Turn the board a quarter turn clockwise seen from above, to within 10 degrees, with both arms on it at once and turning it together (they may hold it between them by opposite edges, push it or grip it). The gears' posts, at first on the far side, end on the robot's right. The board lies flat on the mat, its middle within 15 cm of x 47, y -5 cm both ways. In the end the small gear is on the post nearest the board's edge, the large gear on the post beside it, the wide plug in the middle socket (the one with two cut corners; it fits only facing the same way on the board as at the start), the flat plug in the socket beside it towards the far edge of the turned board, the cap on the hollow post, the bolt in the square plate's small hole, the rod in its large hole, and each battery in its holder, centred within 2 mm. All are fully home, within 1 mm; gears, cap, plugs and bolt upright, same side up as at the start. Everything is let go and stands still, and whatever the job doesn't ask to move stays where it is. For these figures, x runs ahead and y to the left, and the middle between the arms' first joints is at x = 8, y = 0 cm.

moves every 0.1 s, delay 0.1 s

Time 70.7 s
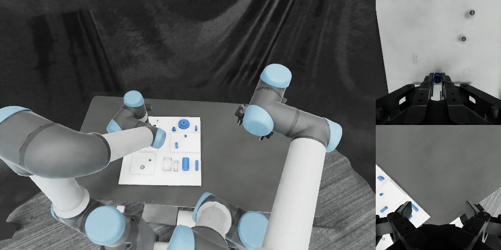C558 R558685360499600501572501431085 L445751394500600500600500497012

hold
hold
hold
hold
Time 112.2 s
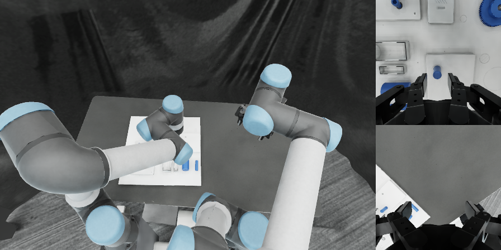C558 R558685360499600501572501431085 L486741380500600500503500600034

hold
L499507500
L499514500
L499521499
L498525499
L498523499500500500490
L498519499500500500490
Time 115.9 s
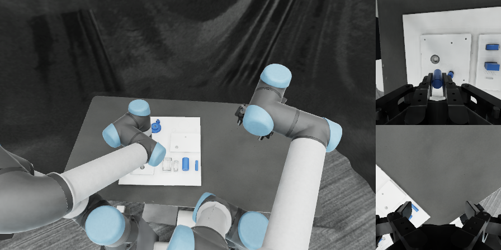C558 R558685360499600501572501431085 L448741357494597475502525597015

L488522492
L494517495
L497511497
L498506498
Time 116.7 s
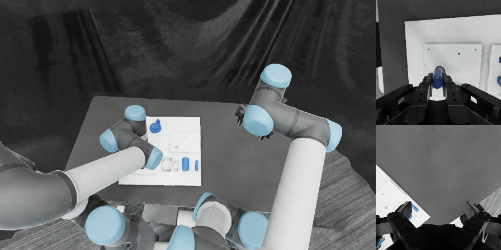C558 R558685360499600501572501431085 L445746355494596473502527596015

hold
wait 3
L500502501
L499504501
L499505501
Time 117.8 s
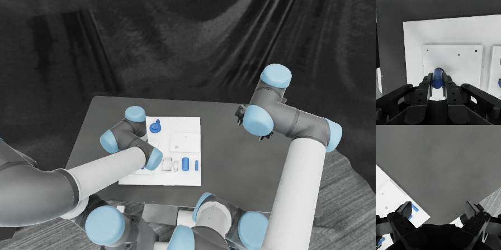C558 R558685360499600501572501431085 L445748355494596473502527596015

L500501500510500498490
L499500498515500496490
L499499495519500495490
L499499494520500495490
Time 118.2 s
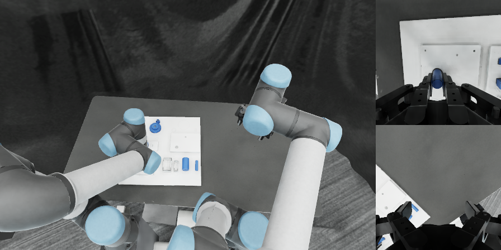C558 R558685360499600501572501431085 L445748355496598482502518598015

L499500494521500495490
L499500495516500496490
L499501497511500497490
L499503498506500498490
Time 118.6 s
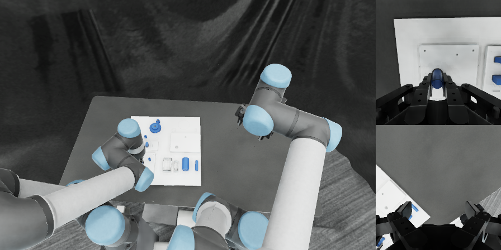C558 R558685360499600501572501431085 L445748354499600497503503600015

L500504499503500499490
L500504499
L500503500
hold
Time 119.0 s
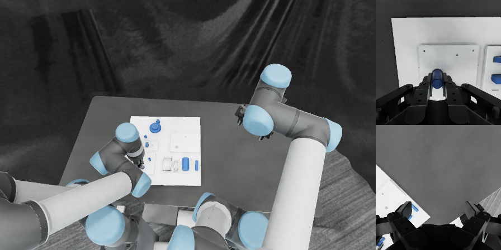C558 R558685360499600501572501431085 L445749354500600500502500600015

hold
hold
hold
R497503500500491500500 L500500500500500500514
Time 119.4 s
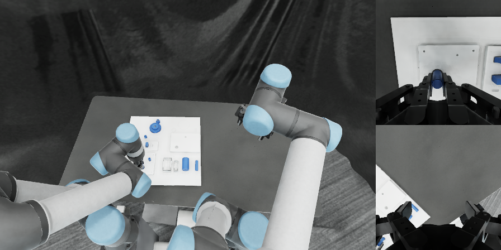C558 R558685360499600501572501431085 L445749354500600500502500600015

R493507500500481500500 L500500500500500500511
R488513499500472500500 L500488500500500500511
R483518499500466500500 L500477500500500500511
R477524498500463500500 L500471501500503500511
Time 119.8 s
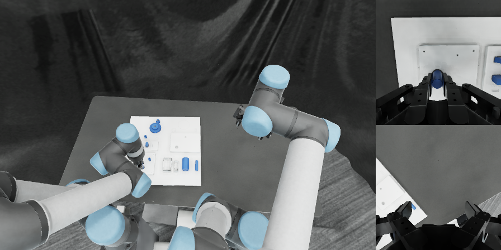C558 R556687360499600501582501443085 L444748354499600500503500600027

R472529498500462500500 L500469503500506499500
R467534498500461500500 L499476508500521498506
R463537497500461500500 L498483512501534496506
R461540497500460500500 L497489517501548495512
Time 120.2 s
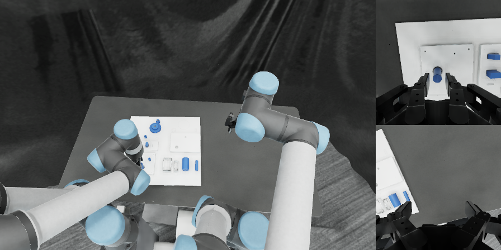C558 R549694359499600500596501471085 L444742354500600499512501599027

R459542497500460500500 L496493521502559494511
R459543497500460500500 L496495523502566494515
R458543497500460499500 L495497525503570493513
R458544496500461499481 L495497526504571493515
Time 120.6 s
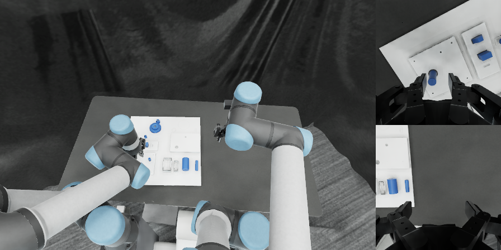C558 R540704358499600501600501504085 L443741359504600499558498581039

R458544496500461499481 L495498526505572493512
R459544496500461500481 L495498526506572493515
R459544496500461500490 L495497526507573492512
R459544496500460500500 L494497527508573492510
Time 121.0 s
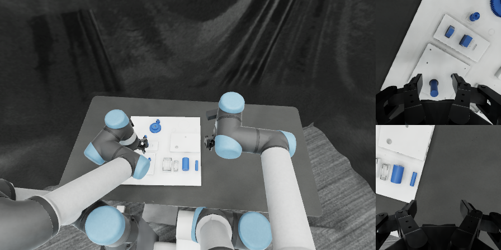C558 R530714358500600501593500536066 L441741364509600499594492534051

R459544496500460500500 L494497527509573492507
R461546496500460500500 L494497527510573492500
R462547496500460500500 L494498527511573492500
R466549497500460500500 L494498527512573492500
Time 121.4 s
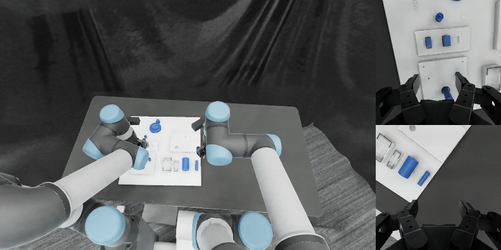C558 R521724357500600501577500564066 L439741370514599499596486474058

R468550497499461499500 L494498527513572492500
R474549497499461499500 L494498527514572492500
R478547497499461499500 L494497527515571492500
R484542497500460500500 L494497527516570492500
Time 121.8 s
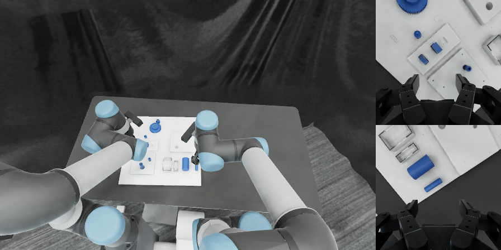C558 R513736356500600500552500585066 L438741375520598499562486423058

R489537498500460500500 L495497526516568492500
R493530498500460500500 L496497522514557493500
R496525498500460500500 L496498518512546495500
R497517498500470500500 L498498513509530496500
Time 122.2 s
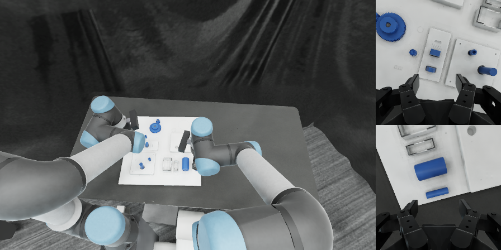C558 R511744356500600501521499598066 L436741381525597499513495401058

R498511498500480500500 L499498509506518498500
R499506499500488500500 L499498506503510498500
R499504499499494500500 L500497505502505499500
R499502499499497500500 L500497504
